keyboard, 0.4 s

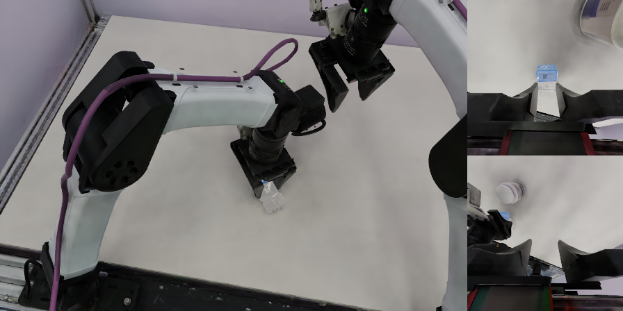R 203 521 470, -12 98 17, 90 3 44, 59. L 59 668 366, -8 99 14, 90 1 44, 39. Camera 699, -1 84 55, 100 1 0

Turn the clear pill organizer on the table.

R> x1 L> d1 r1 s1 z14
